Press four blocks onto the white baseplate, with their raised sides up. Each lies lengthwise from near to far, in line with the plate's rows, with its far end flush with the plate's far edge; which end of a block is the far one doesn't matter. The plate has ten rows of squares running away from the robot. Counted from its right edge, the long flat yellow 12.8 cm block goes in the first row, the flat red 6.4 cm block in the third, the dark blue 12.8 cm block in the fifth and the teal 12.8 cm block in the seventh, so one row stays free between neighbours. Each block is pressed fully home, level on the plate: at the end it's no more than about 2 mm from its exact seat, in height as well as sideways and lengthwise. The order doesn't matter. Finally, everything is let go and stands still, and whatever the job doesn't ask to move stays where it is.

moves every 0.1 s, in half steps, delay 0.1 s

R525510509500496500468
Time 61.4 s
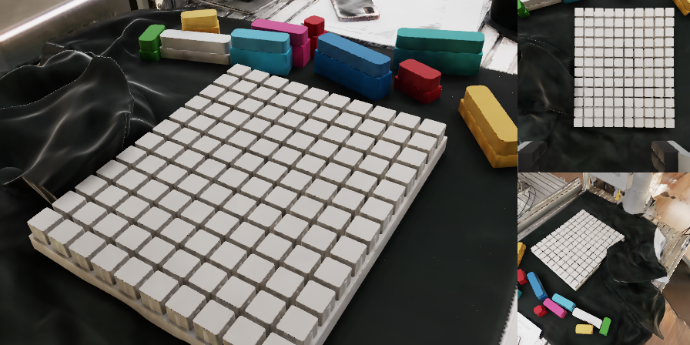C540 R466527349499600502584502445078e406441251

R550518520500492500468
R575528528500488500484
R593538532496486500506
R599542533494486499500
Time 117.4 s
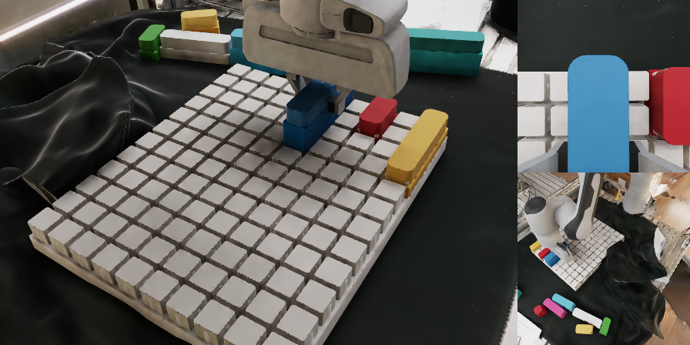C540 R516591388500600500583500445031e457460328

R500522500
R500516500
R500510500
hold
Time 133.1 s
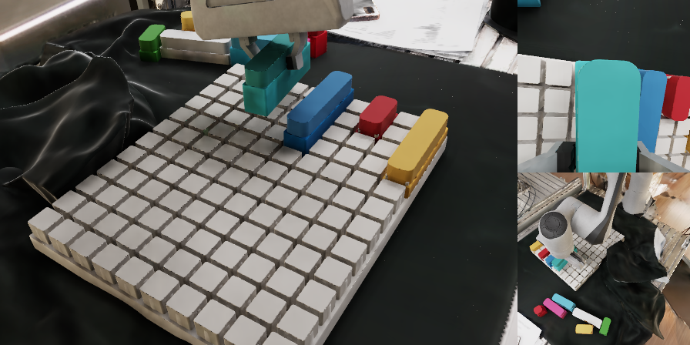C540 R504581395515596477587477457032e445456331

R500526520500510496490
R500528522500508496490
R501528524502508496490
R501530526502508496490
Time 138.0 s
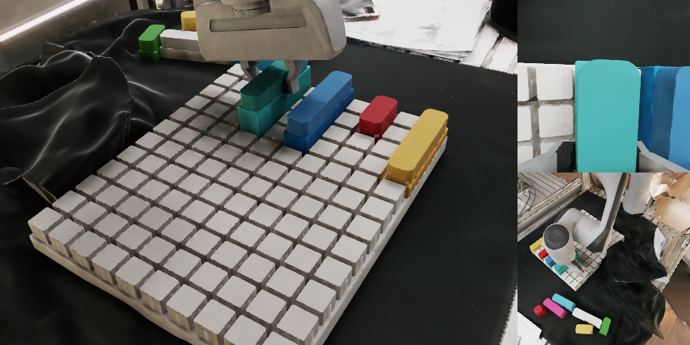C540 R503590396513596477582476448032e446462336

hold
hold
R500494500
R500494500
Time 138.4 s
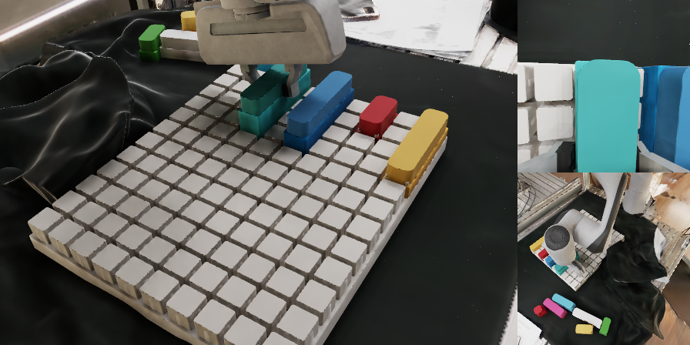C540 R503591396514596477582476448032e446462337

R500498500
R500502500
R500506500
R500510500
R500514500
R500516500
R500518500
R500520500
R500516500
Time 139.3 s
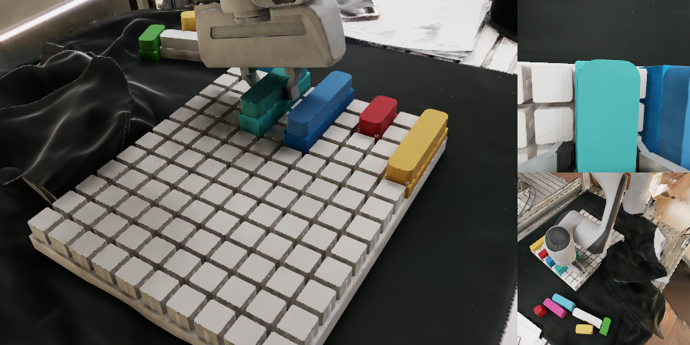C540 R502593396514596477582476448032e446463337

R500512500
R500508500
R502504500
R502504500
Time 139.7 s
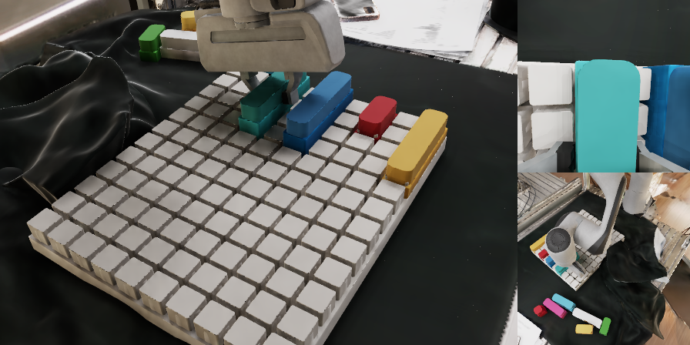C540 R502594396513596476582476448032e446464338

R502504500
R502504500
R502504500
R502504500
R502504500
R502504500
R502504500
R502504500
R502500500500502500514
R502494500500502500508
R500478504500502500508
R499462508
R499424510
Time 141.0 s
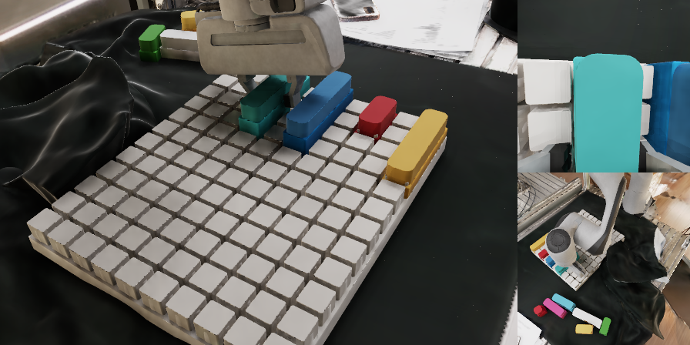C540 R502595396513596476582476448040e446464338

R499392508
R498366502
R494350497
R493380491
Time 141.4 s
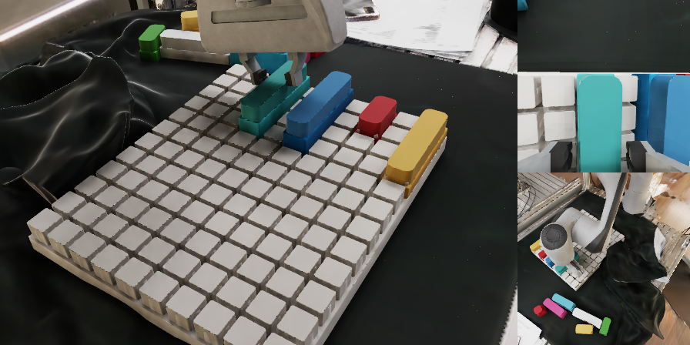C540 R503588398513596477581476447040e446461336

R493414487
R492448483
R492468481494494499500
R492474481494494499500
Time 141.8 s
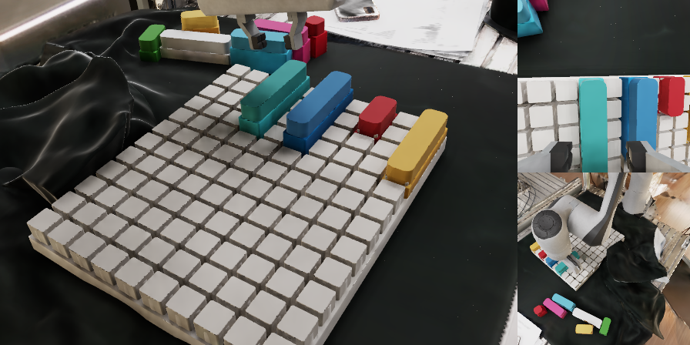C540 R503576399512597478581477445040e444456331

R492474481496494500500
R494472485496496498500
R495474487
R497480490
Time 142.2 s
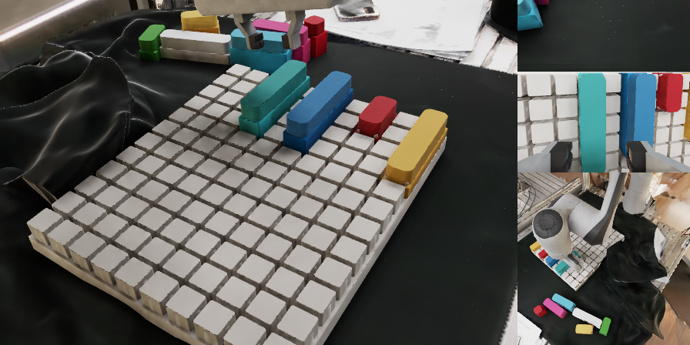C540 R502576398512596476582477447040e444455330

R499490494
hold
R502506500
R504508502
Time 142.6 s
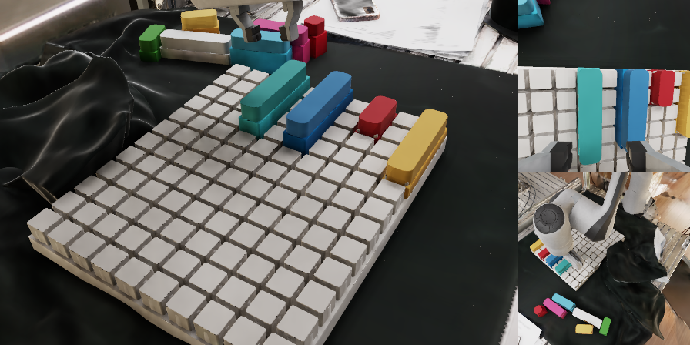C540 R502572397513596476582476448040e442453328

R504506504
R504506504
R503506506
R503506506
R503506506
R503504506
R503504506
R503502506
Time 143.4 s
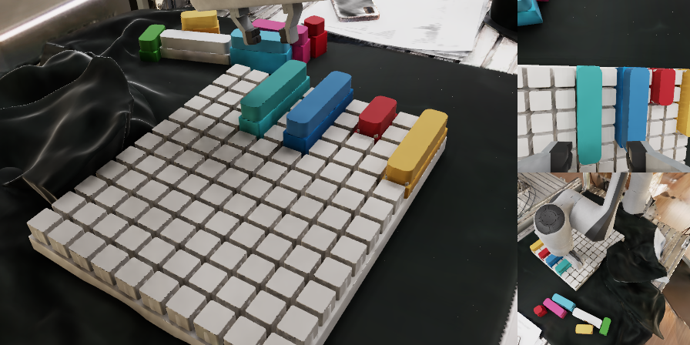C540 R502573396513596475582476448040e443453328

R503502506
R503500506
R504500504
hold
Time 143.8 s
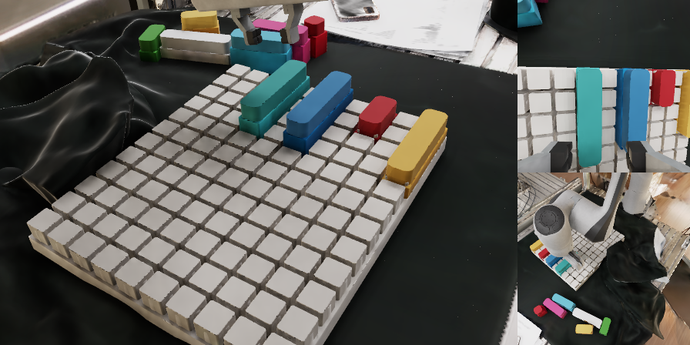C540 R502573397513596476582475448040e443454329

hold
hold
hold
hold
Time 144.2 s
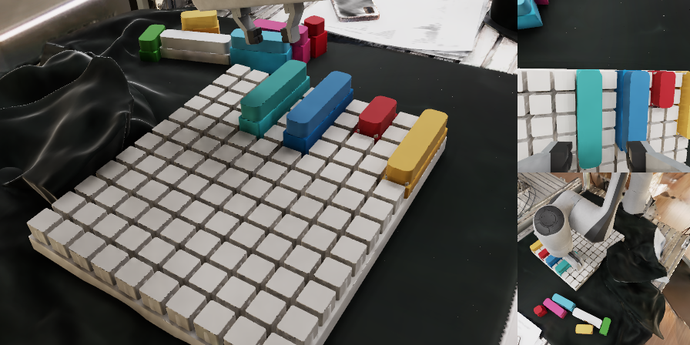C540 R502573397513596476582475448040e443454329

hold
hold
hold
hold
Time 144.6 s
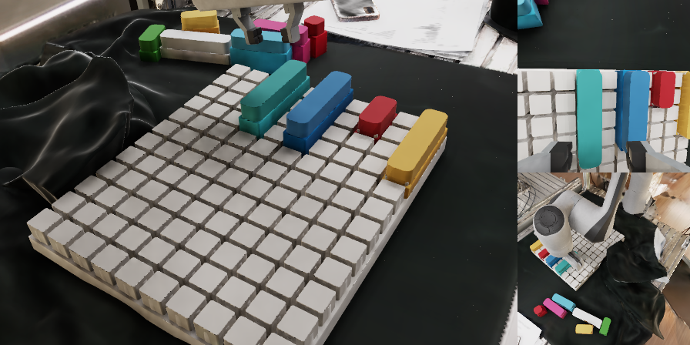C540 R502573397513596476582475448040e443454329

hold
hold
hold
hold
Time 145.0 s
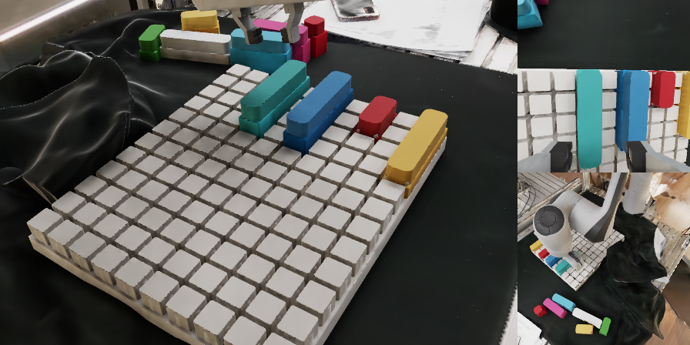C540 R502573397513596476582475448040e443454329

hold
hold
hold
hold
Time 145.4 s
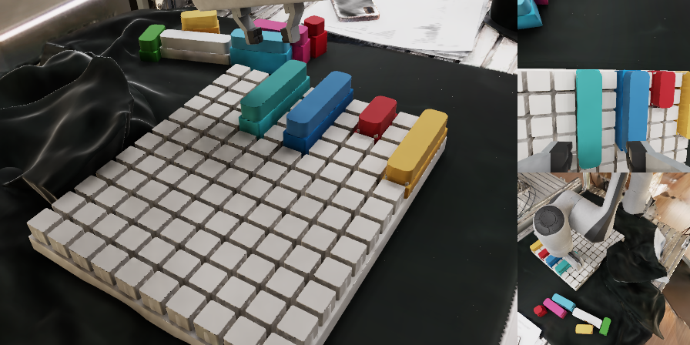C540 R502573397513596476582475448040e443454329

done
